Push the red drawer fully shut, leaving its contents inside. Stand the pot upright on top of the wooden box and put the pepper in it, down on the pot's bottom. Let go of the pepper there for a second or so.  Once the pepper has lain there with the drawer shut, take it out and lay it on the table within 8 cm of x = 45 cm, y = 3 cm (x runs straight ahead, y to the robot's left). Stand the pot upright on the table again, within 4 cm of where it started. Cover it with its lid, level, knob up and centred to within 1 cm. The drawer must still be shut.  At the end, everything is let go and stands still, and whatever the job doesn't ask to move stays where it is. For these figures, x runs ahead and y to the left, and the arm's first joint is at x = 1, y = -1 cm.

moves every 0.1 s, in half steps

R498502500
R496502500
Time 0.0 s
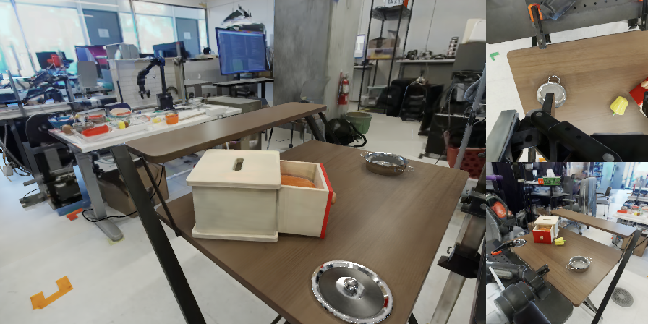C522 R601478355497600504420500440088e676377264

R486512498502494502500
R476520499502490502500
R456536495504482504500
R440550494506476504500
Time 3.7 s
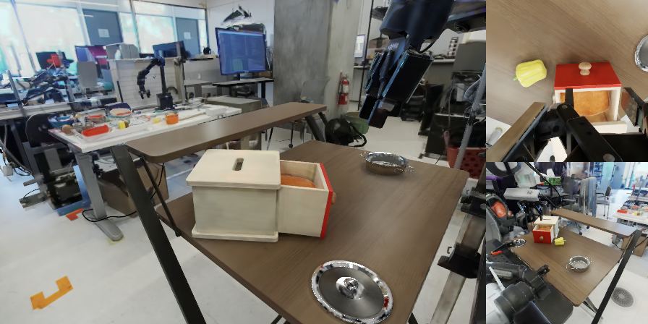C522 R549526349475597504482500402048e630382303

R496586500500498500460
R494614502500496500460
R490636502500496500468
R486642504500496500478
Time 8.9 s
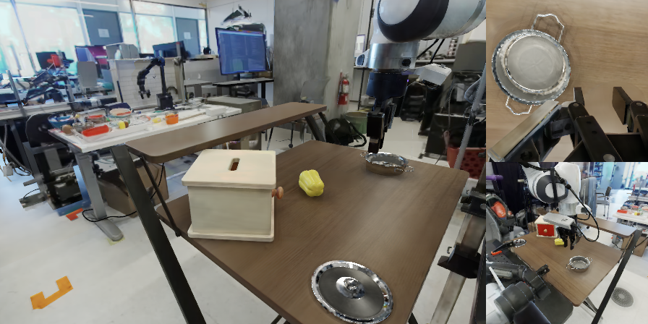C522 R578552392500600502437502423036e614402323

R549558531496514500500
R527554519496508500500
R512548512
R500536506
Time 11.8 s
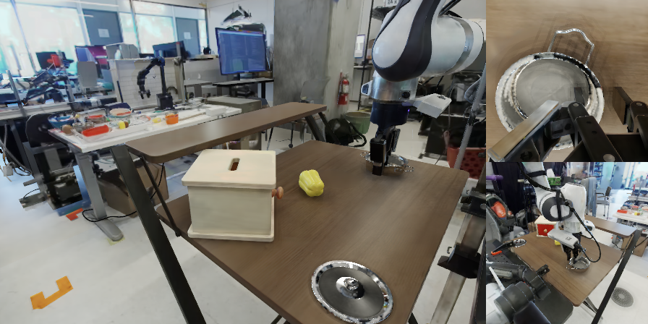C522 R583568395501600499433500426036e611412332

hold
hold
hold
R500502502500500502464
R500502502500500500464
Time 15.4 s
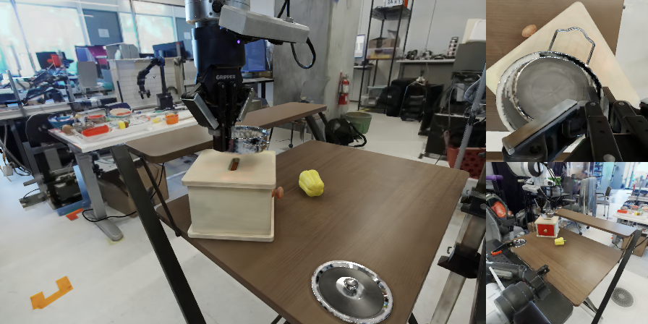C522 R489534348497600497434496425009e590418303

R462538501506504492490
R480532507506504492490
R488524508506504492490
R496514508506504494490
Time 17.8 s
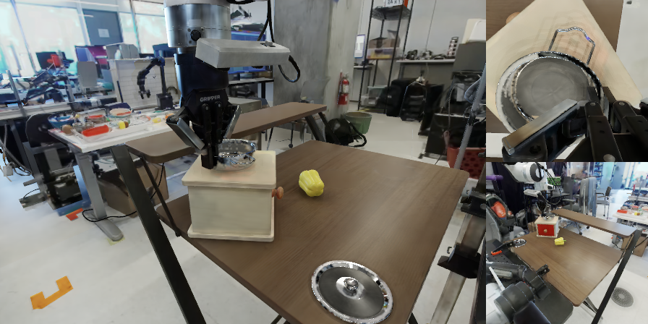C522 R485540348500600500433500426010e586428304

R506504498500500498526
R506504498500500498526
R504504500500500498525
R498492500500500500515
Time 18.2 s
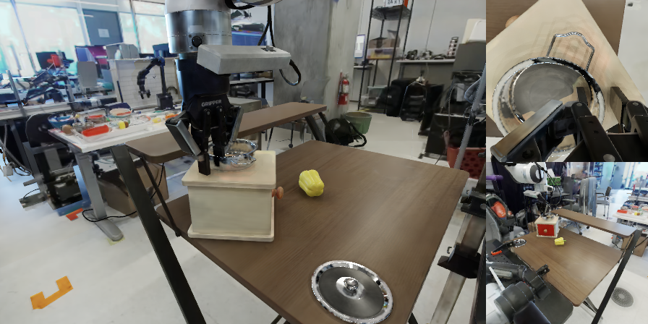C522 R486542348501600500433500426033e586428304

R500488502500500500505
R500484502
R500468502
R500452502
R502428504500502500500
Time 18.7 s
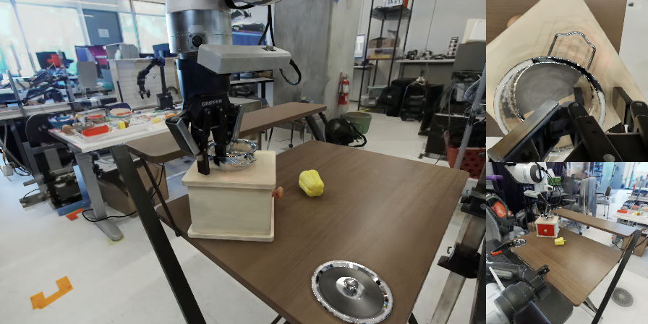C522 R486541349501600500433501426036e586428304

R506406504
R522404511500510502534
R538412517500516502534
R569436530500526500530
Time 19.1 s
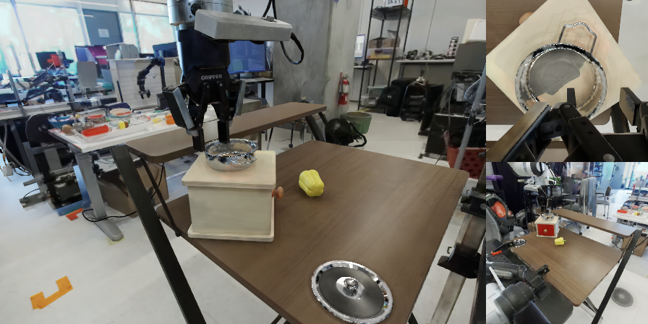C522 R487532352500600501429501430054e589423304

R593456537498534500520
R615470549498544500511
R628474555496550504500
R638474558496554506500
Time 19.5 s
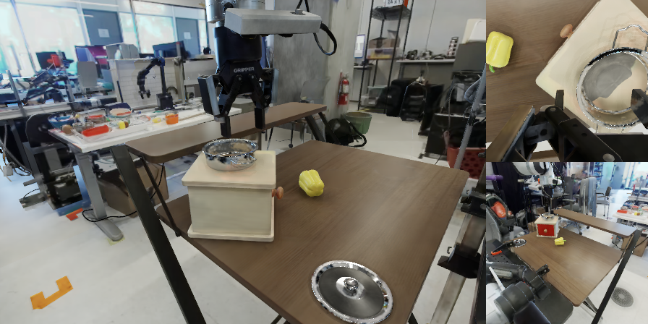C522 R502531363503600502416504447070e593415305

R642472558496558506500
R639474552496558508500
R633476546496556508500
R617492537496550508500
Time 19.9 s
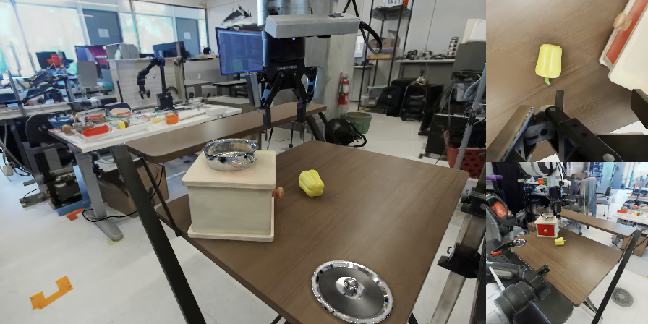C522 R522532375504600501404504473070e599408308

R601508529496544508500
R577540518498534508500
R556566510498528508500
R532586501500518508500
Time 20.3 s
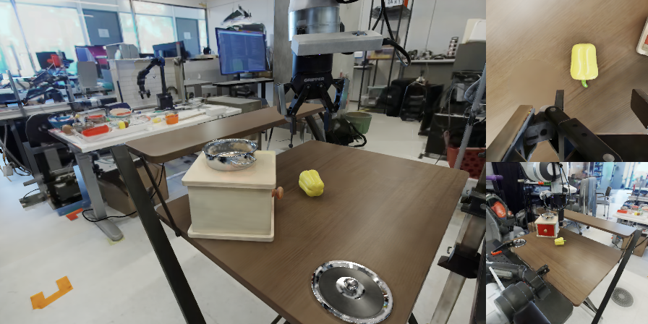C522 R535539380504600500401504490070e601407310

R512600498500512508500
R496596494500506508500
R488584494500504508500
R484558498500502508500
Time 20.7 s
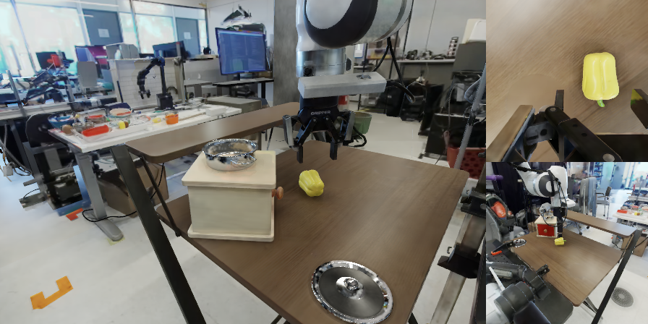C522 R539555379504600500400504493070e597413313

R478536503498502508500
R476514505498502508500
R474500505498500510500
R476492505498500510500
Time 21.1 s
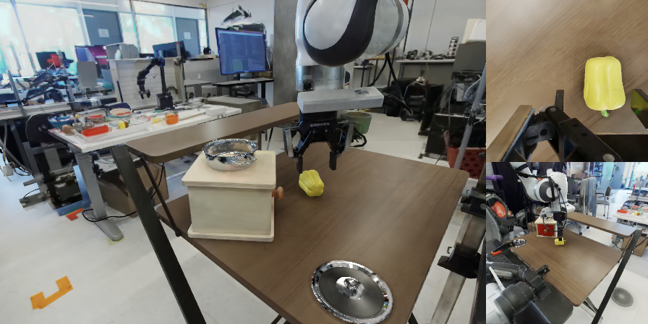C522 R538560379504600500400504494070e596417314

R478490503498500508500
R478490501500500508500
R480490501498500508500
R484492500498500508500
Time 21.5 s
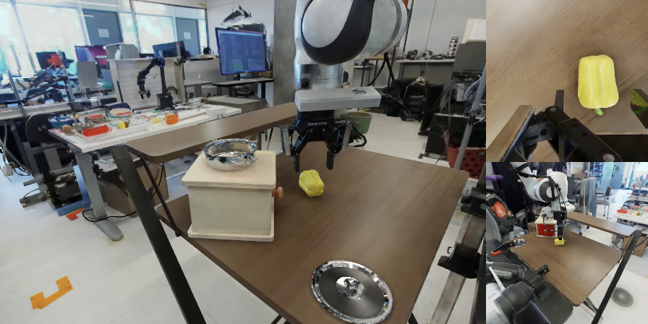C522 R536559379502600500400502494070e596417315

R490494500
R498494500
R500494500
R502494496
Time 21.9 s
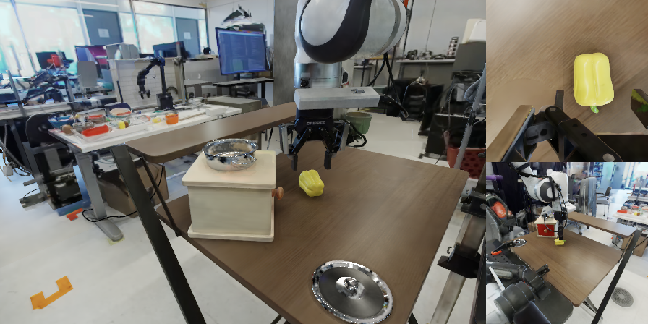C522 R536559380500600500400500494070e596417316

R500494496
R502494496
R502494496
R504496498
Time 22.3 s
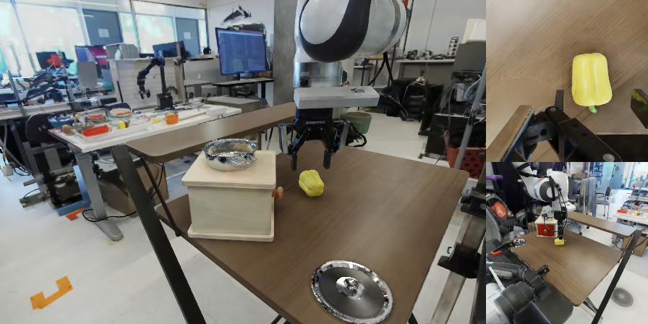C522 R535559380500600500400500494070e596417315

R504498496
R506500496
R506500496
R506500496
R504500496
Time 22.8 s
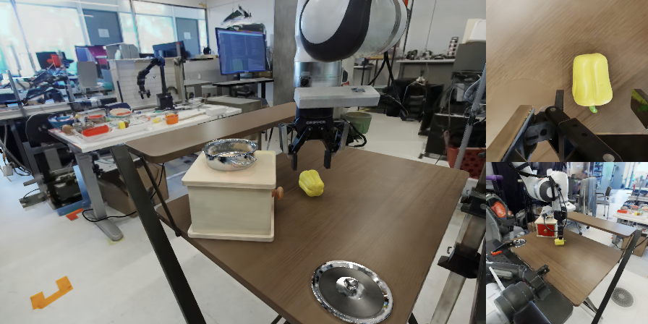C522 R535559380500600499400500494070e597416315

hold
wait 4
R500502500
R500506500
R500518500
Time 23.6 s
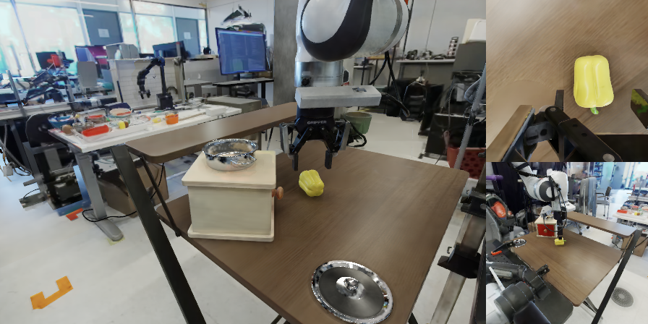C522 R536559379500600499400500494070e597416315

R500532500
R498542502502502500500
R496550506
R496550508
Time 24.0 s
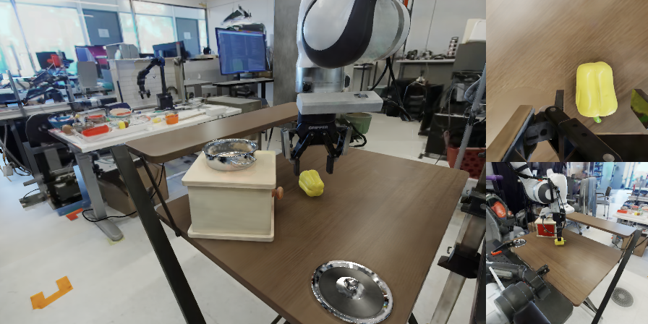C522 R537562378500600499400500494070e596417315

R494546510
R492536512
R490528514
R488522516
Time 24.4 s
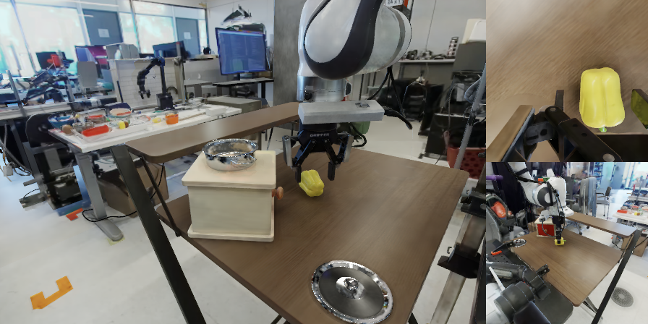C522 R537565377501600499400501494070e595419316

R488518516
R486518516
R486518516
R488518514502502500460
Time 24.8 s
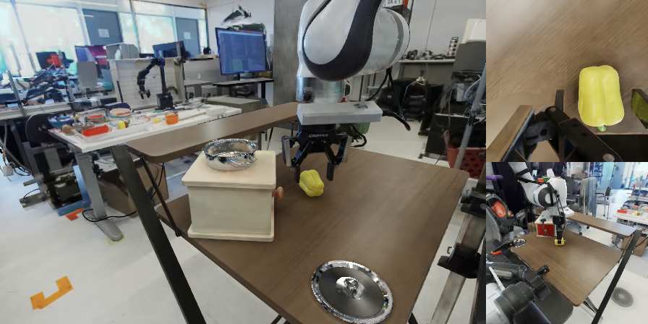C522 R537565378500600499400500494068e595420316

R490514510500502500460
R494510506500502500460
R496504502500502500460
R498498500500502500460
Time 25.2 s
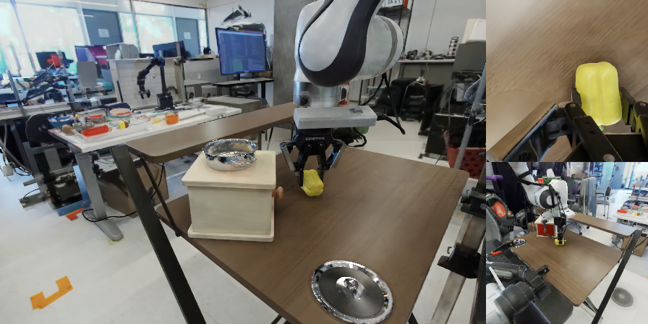C522 R536567380500600500400500495040e594422317

R502498498500502498460
R504496496500502498460
R504494496500500498460
R504480496
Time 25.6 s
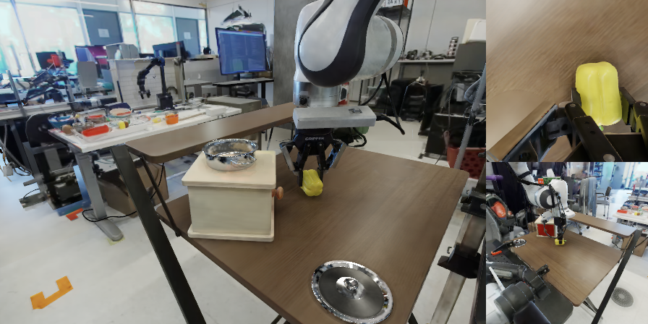C522 R535567380500600500400500496040e594422317

R506466498
R508434498
R512406498
R520370497
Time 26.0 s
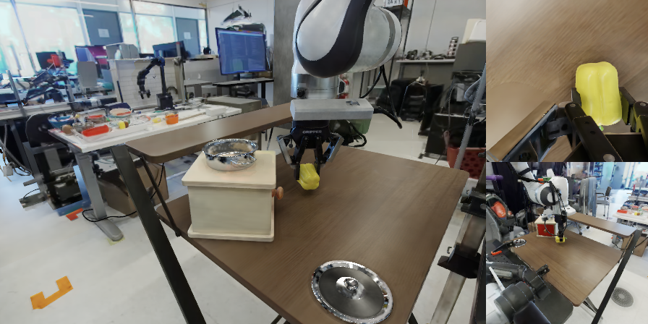C522 R533562381498600500400498496040e596419316

R530344493
R534336487
R537336479498500494490
R525356467498500494490
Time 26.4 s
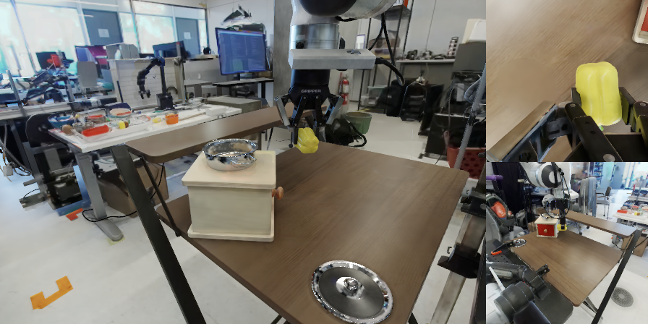C522 R532541383497600500400498496040e601408313

R513378460498500494490
R484408444500500494490
R462430437500498492490
R432452426500498492490
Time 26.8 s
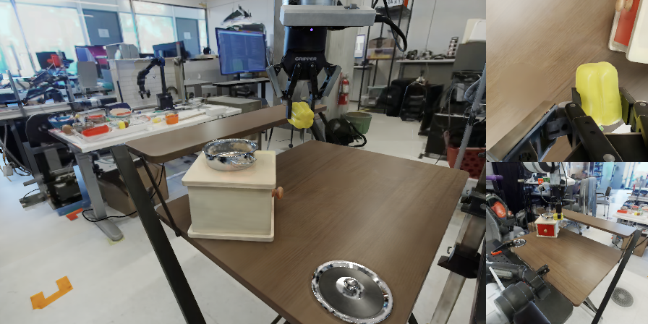C522 R526527377497600499400497496040e604402309

R406466423502498492490
R390480425502500494490
R382494431502500494490
R392508445504500492490
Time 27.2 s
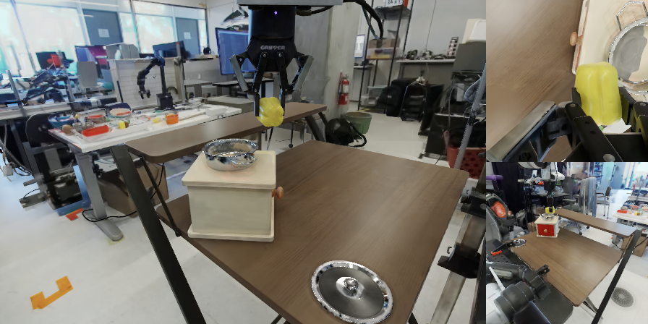C522 R509524363497600498400497496040e600405304

R405514457504500492490
R423516470504500492490
R435514478504498492490
R456508489504498494490
